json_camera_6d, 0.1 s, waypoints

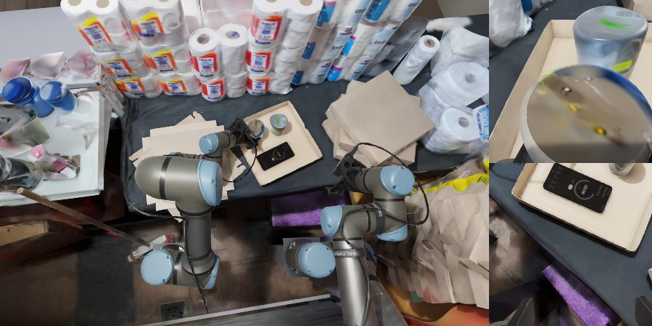R 329 60 981, -22 3 97, 61 -77 17, 88. L 46 -145 1264, 63 -24 74, 56 79 -23, 82. Camera 1205, 3 -29 -96
{"right": {"position": [0.329, 0.060, 0.981], "rotation": [-0.757, -0.636, -0.150, 0.615, -0.771, 0.166], "gripper": 0.088}, "left": {"position": [0.046, -0.145, 1.264], "rotation": [0.530, -0.558, -0.638, 0.563, 0.795, -0.227], "gripper": 0.082}}

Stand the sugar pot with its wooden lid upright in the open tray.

{"right": {"position": [0.330, 0.060, 0.980], "rotation": [-0.759, -0.634, -0.152, 0.612, -0.773, 0.168], "gripper": 0.088}, "left": {"position": [0.046, -0.146, 1.263], "rotation": [0.530, -0.557, -0.640, 0.564, 0.795, -0.225], "gripper": 0.088}}
